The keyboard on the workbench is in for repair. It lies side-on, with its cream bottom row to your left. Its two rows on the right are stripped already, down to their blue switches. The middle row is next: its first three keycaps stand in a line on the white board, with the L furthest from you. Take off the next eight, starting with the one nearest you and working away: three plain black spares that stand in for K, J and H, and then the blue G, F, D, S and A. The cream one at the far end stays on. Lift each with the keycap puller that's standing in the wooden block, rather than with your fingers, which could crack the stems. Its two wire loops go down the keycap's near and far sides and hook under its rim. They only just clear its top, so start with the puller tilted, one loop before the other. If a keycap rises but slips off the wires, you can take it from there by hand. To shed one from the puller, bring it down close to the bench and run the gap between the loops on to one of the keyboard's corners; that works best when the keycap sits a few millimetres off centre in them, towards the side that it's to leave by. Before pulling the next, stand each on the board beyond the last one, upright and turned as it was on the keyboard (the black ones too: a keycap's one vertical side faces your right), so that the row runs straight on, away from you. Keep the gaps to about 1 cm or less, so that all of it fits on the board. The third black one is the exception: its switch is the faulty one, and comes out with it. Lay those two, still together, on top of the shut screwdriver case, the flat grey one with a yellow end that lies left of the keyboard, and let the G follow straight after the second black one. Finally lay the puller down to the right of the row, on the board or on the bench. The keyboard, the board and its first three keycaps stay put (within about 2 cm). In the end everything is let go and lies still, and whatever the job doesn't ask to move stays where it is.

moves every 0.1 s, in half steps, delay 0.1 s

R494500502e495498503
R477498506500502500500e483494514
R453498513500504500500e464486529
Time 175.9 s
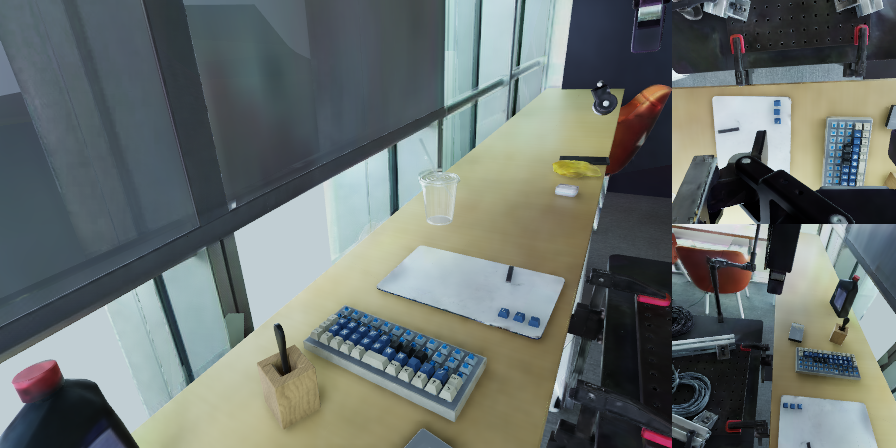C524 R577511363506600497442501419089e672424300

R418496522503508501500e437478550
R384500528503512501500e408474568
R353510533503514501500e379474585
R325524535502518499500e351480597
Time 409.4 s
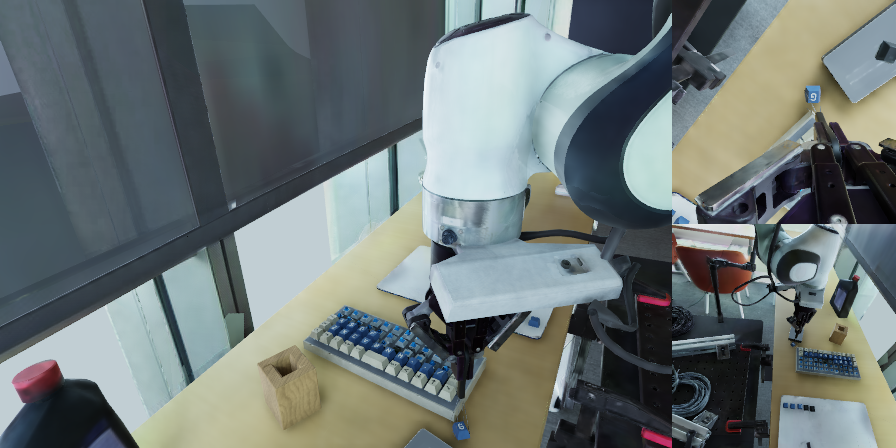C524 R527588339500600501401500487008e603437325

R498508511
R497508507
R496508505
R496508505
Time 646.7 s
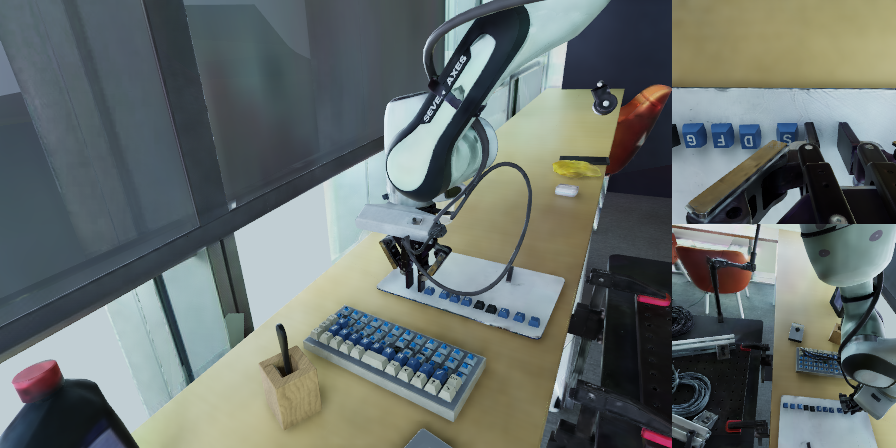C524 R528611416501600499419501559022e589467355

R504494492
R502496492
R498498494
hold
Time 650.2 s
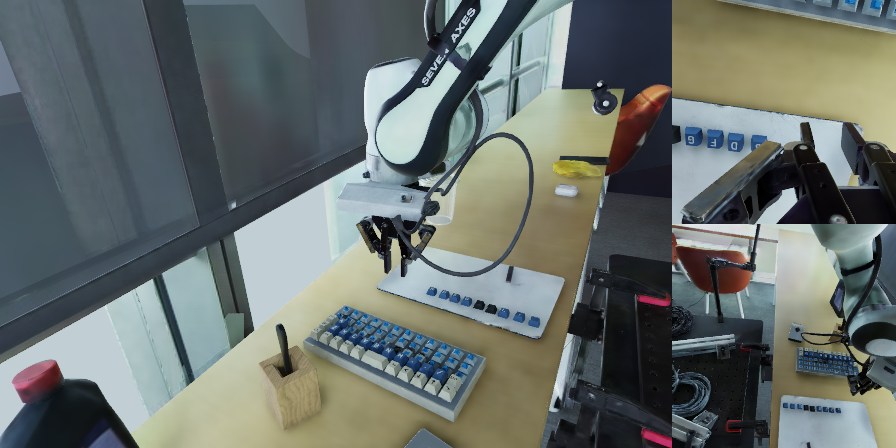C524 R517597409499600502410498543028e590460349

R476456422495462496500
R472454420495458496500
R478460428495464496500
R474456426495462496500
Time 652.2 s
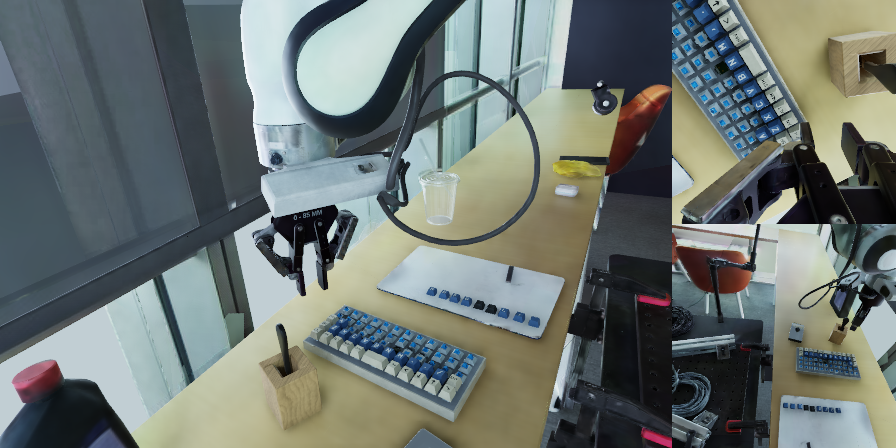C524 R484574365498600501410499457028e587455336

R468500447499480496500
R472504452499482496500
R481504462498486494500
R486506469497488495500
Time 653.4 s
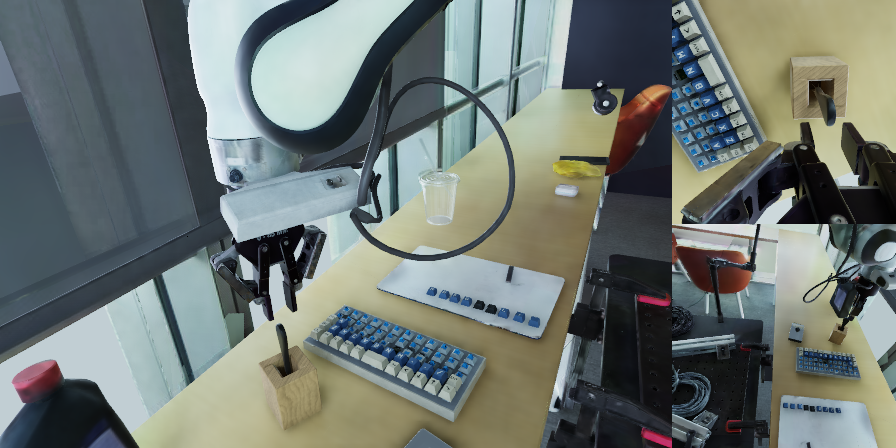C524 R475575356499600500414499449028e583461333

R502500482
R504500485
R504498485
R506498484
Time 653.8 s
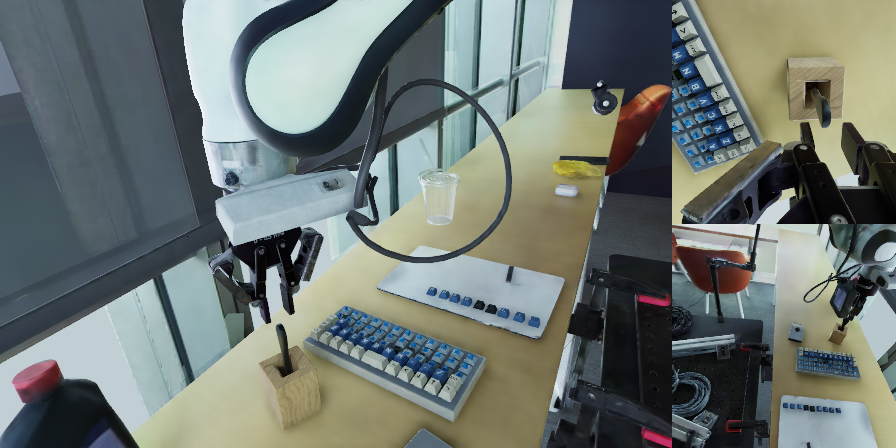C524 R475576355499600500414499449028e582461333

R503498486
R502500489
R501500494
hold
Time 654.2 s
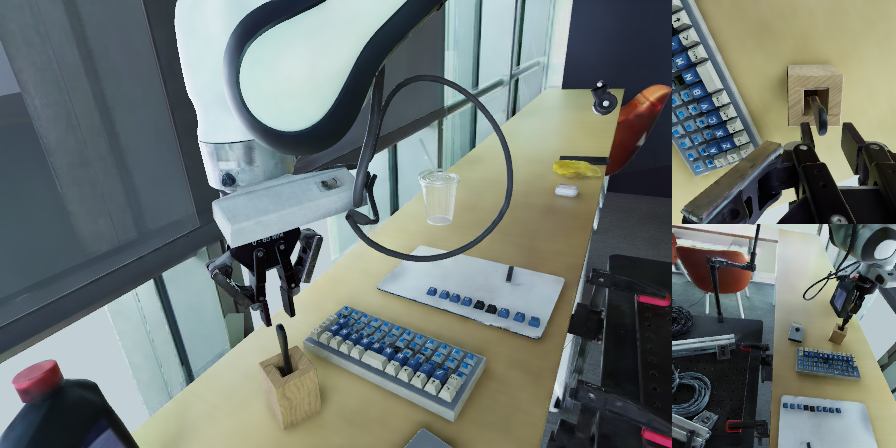C524 R475575353501600500415501448028e582462332

hold
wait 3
R499512503498498501500
R498522501498496501500
R499538498
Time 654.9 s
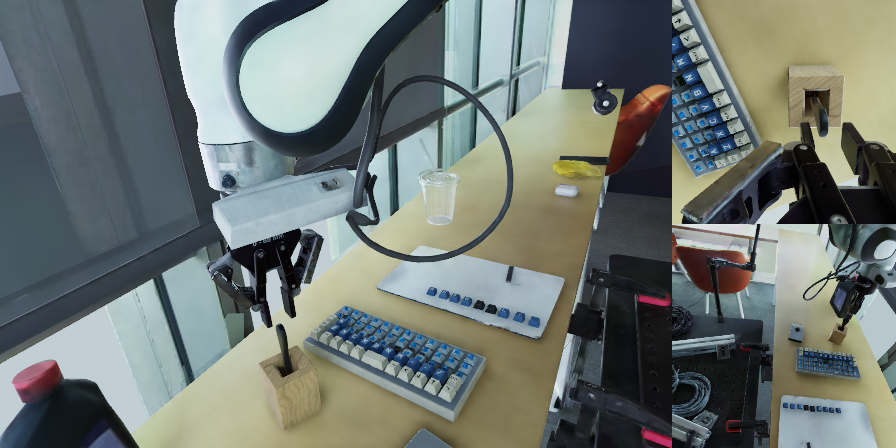C524 R475576354501600500414501448028e582462332

R497544499
R493544500501496504500
R488536501499496506500
R487528502500496507500
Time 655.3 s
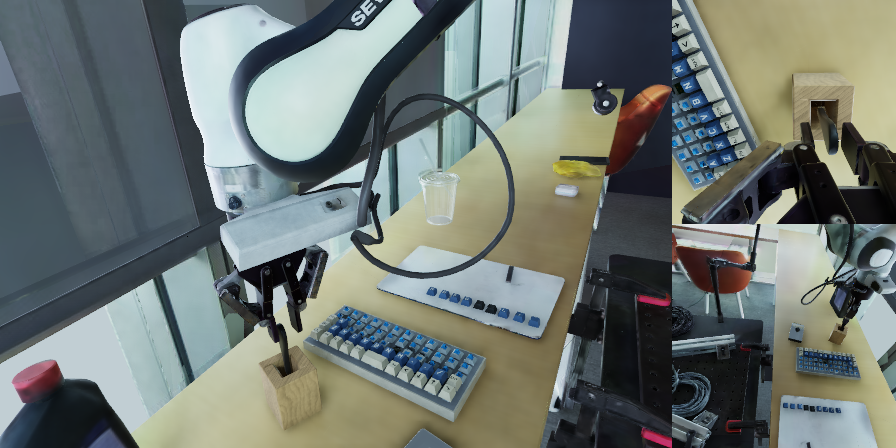C524 R477582353503600500415502448028e581464332

R487522502502496506500
R489520502502496506500
R489520502501496504500
R489522502501496504500
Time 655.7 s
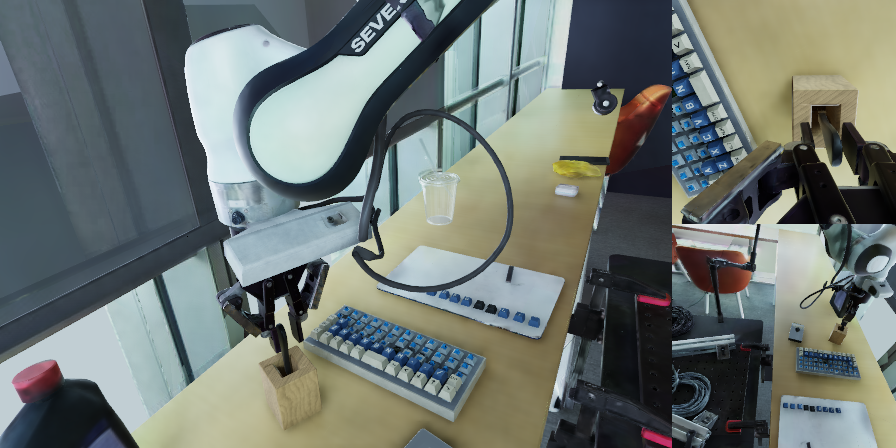C524 R477585353503600499415502448028e580466333

R488520503502496506500
R488514503502496506500
R488508503502496506500
R489504502502496506500
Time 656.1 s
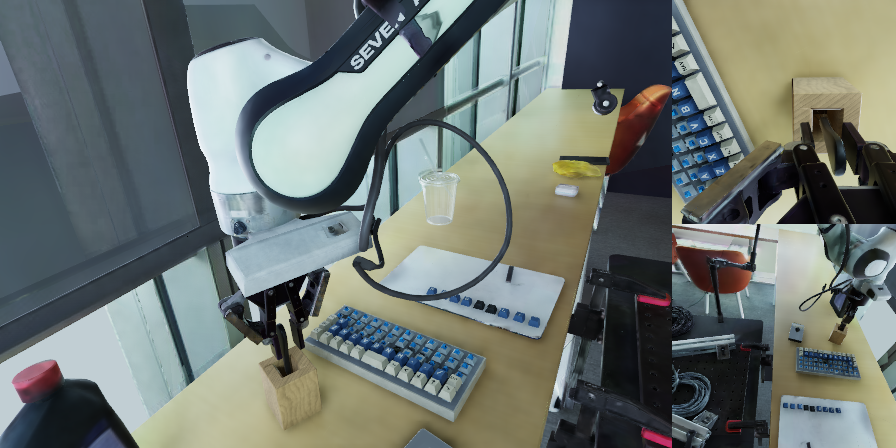C524 R477588353503600499415502448028e579468333

R489502502502496506500
R489502502502496506500
R494502502
hold
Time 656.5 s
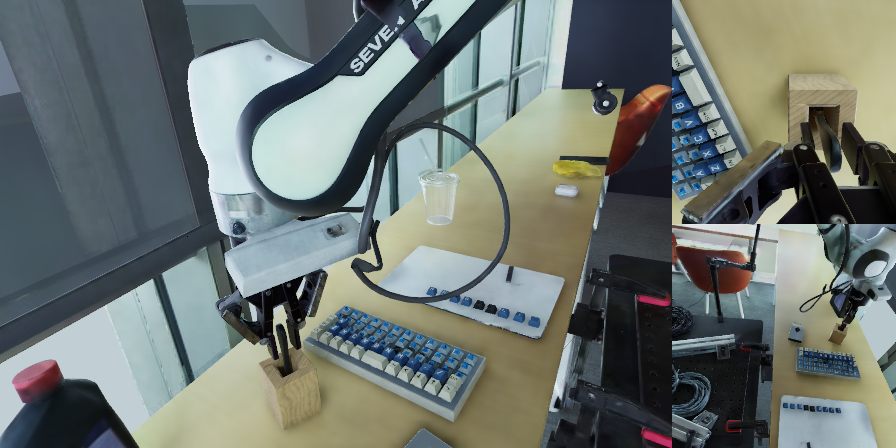C524 R475588353501600500415500447028e579468333

hold
R504502499
R504500499
R504500499
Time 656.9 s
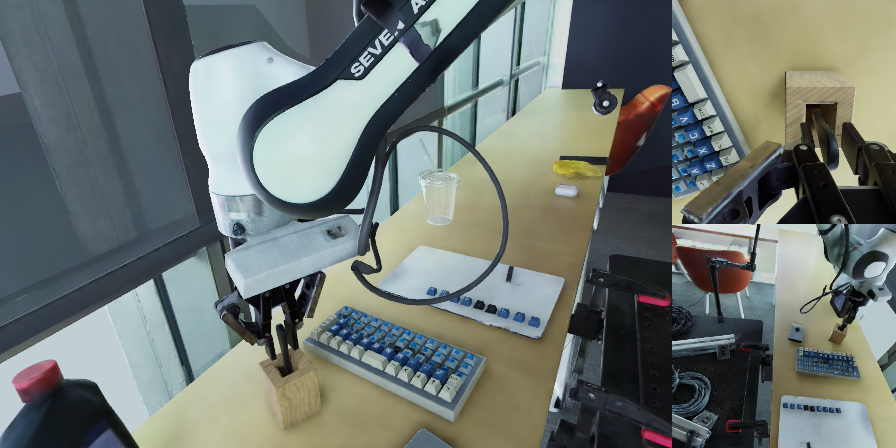C524 R475588353500600500416500446028e579468333

R504498499
R504498499
R504498499
R503496501
R503496501
R503496501
R503496501
R503496501
R502496499
R502496499
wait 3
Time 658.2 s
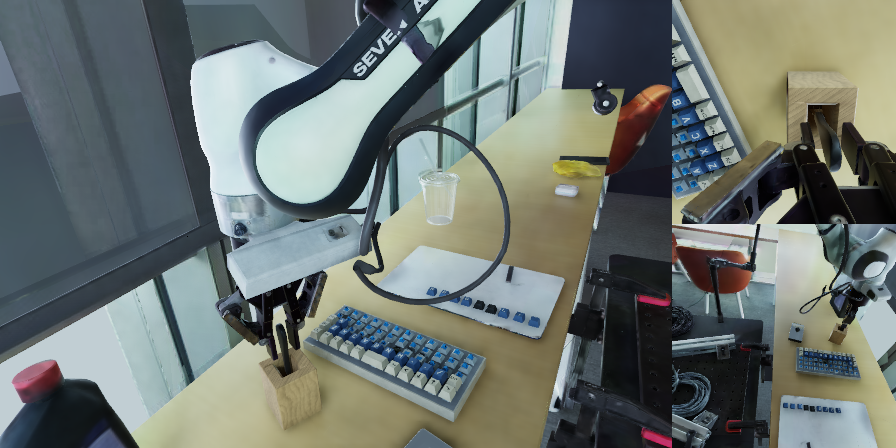C524 R475588353500600500416500446028e579468333

hold
hold
R500500500500500500472
R500500500500500500472
R500500500500500500474
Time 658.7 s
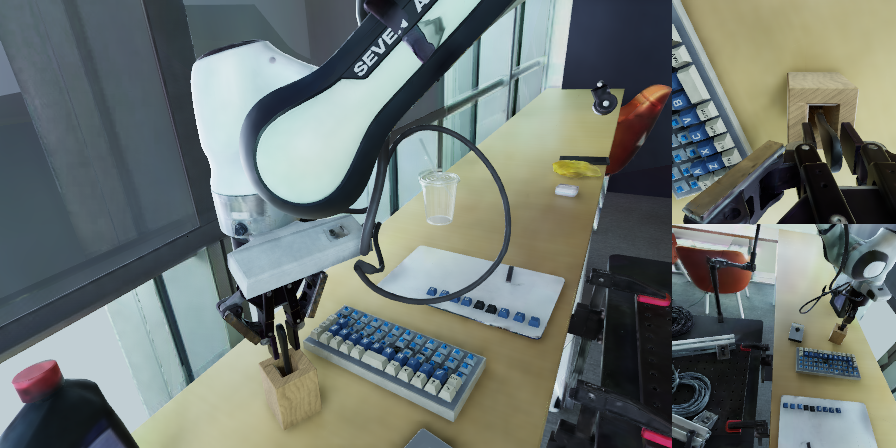C524 R475588353500600500416500446021e579468333

R500500500500500500484
R500500500500500500492
R500500500500500500492
R500500500500500500493
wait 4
R501488497
R502476496
R504462495
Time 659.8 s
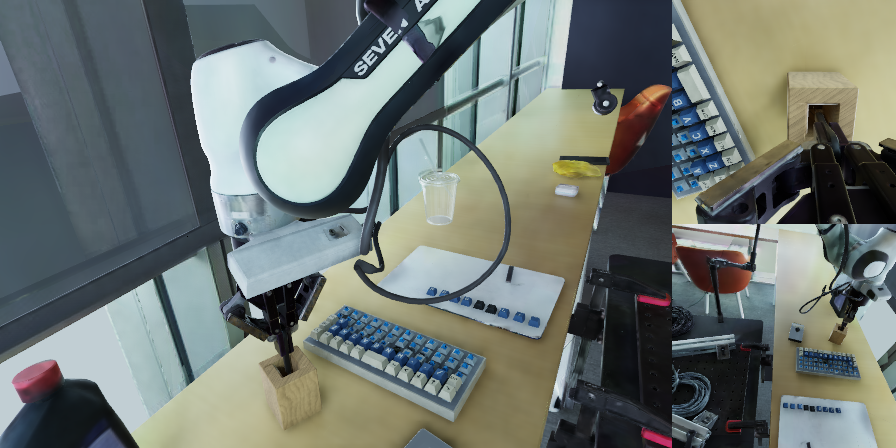C524 R475588353500600500416500446008e579467333

R505452497
R507444495
R509440496
R511428495
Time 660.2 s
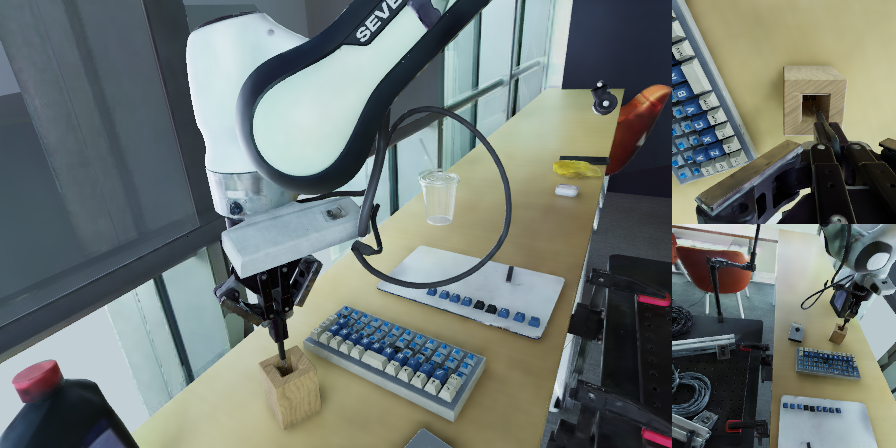C524 R474580353498600501416499446008e581463332

R511418495
R513410494
R513406494
R523426506497514499493
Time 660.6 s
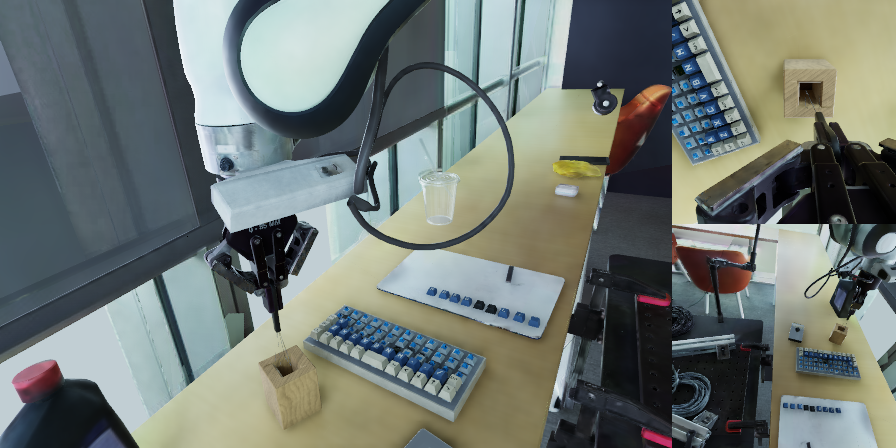C524 R474570354498600501416499446008e584458331

R534450518496528505493
R546482532496542508493
R549506539493550512493
R548518542494554516493
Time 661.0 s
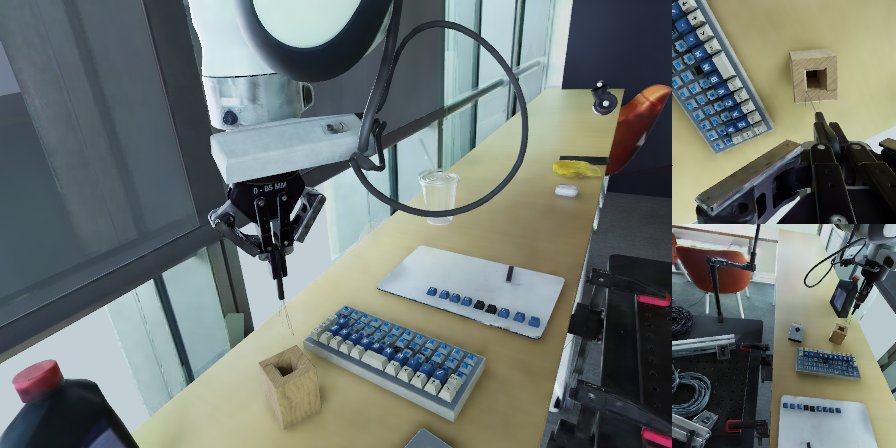C524 R478562358495600503409497459008e589451331

R547522541494556516493
R546520536495556518493
R545516534495556518493
R541514532495556518493
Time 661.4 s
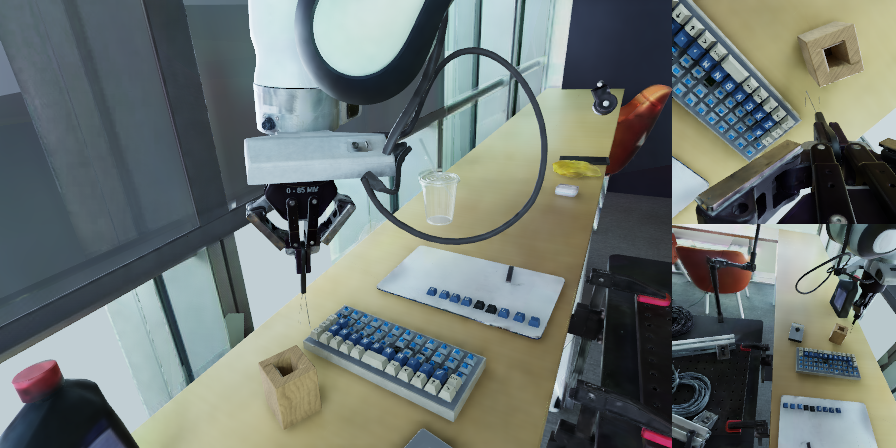C524 R484566365489599505402490482008e592448331

R541512532495556518493
R539512532495556518493
R536514531498556518493
R535514530498554518493
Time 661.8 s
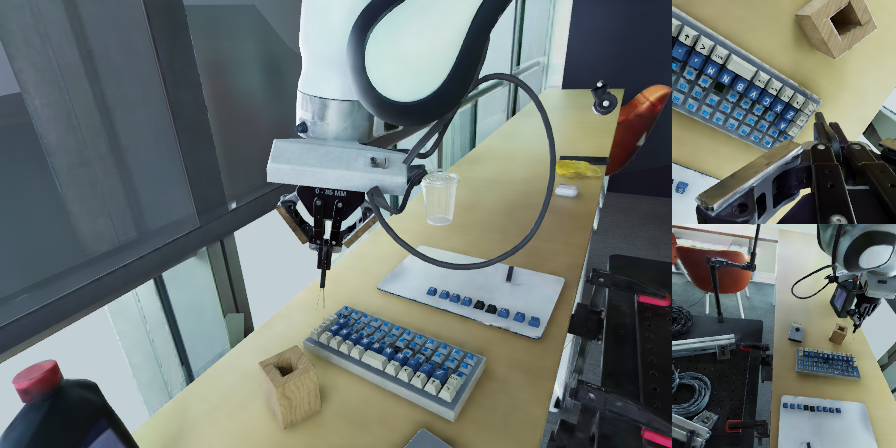C524 R490569372482598508402481508008e596444331

R532514529498554518493
R532514529498554518493
R529514531498556518493
R525520529497552517493
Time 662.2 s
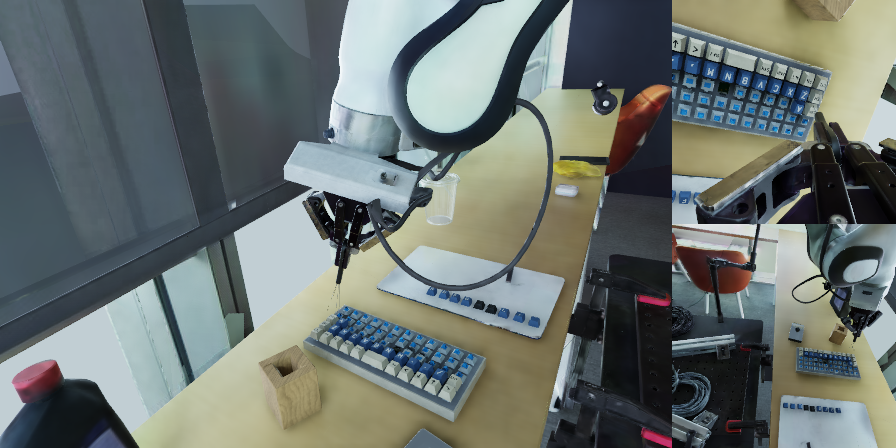C524 R496572377477596515410473533008e597443330

R519522524496546515493
R512522518497538514493
R502518513498528511493
R494520509500518507493
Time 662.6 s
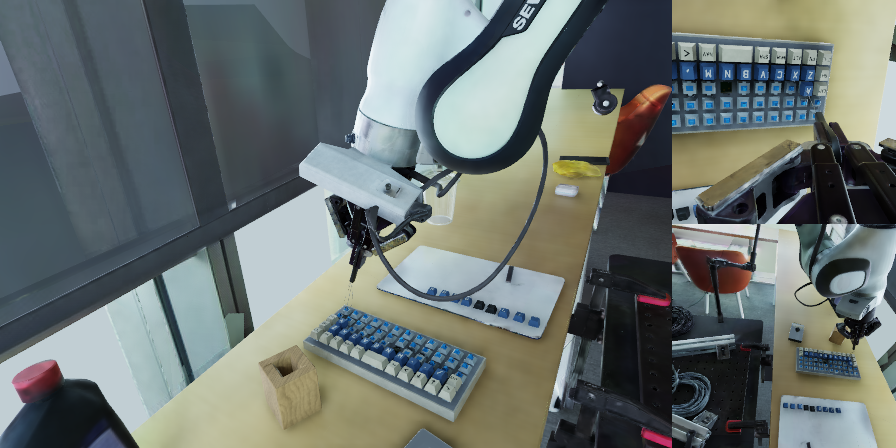C524 R501575381474595520422467553008e596443329

R486522505499510506493
R483526504499508503493
R483528504499506503493
R482530505499506503493
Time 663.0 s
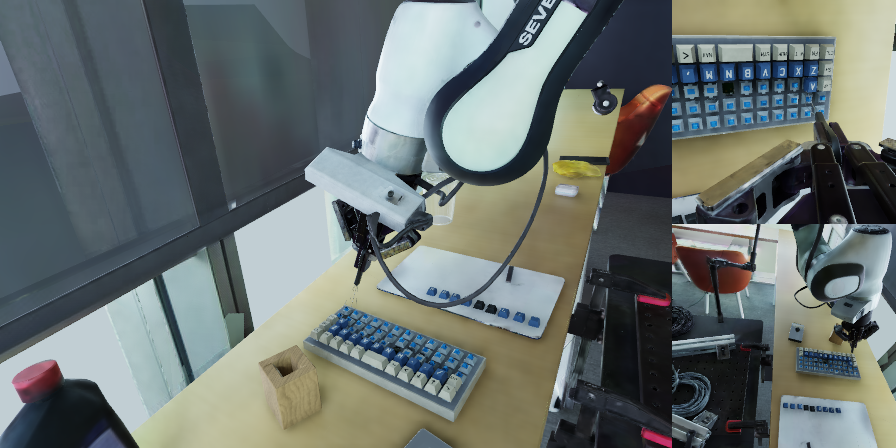C524 R502577382474594520424467555008e596443328

R480528506499506503493
R479522505499504503493
R478516503
R476510504
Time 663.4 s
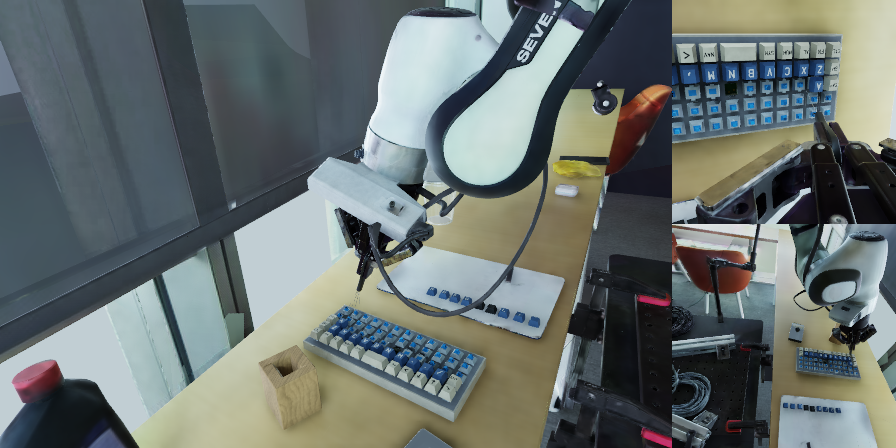C524 R503579382474594521424467556008e595444328

R476508504
R475508503
R475508503
R478508503
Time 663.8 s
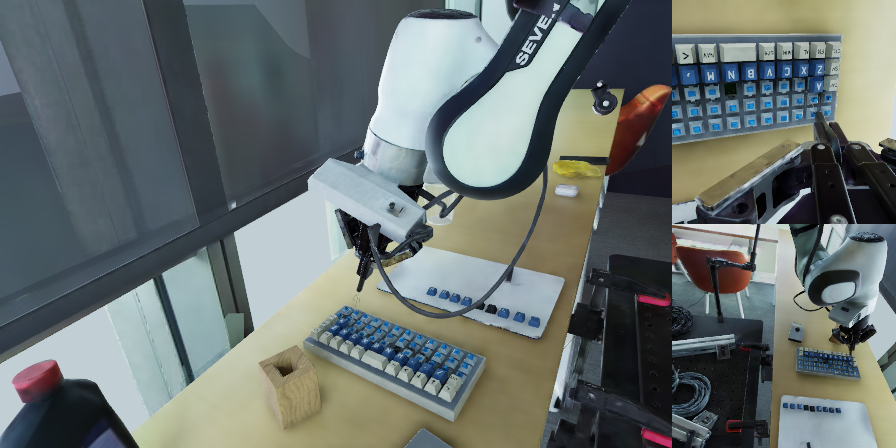C524 R503580382474594521425467557008e594445328

R481508504
R485506503
R491504501
hold
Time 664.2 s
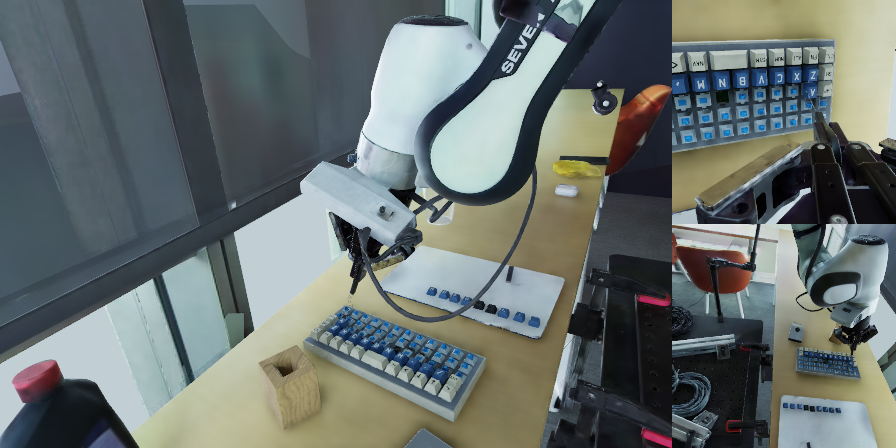C524 R500581382473594521425466557008e593446328

hold
R504496499
R504496499
R504496499
R504496499
R504496499
R504496499
R504496499
R504496499
R504496499
R504496499
R504498499
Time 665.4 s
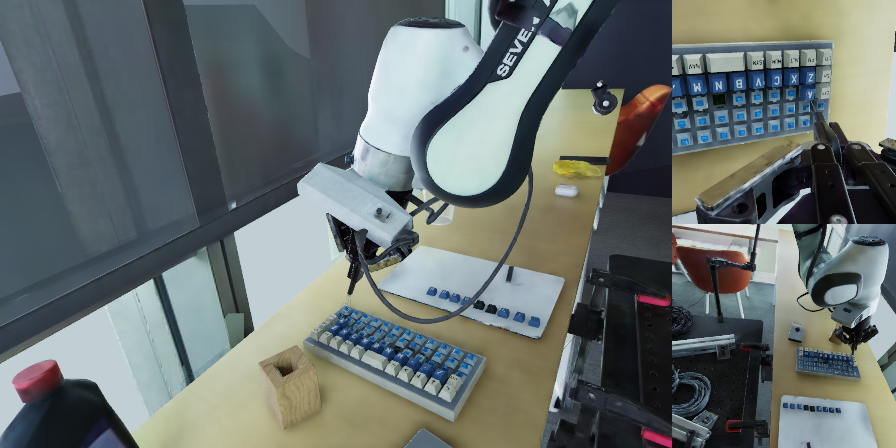C524 R499581382473594521425466557008e592447328

R506498498
R506500498
R506500498
R505500497
hold
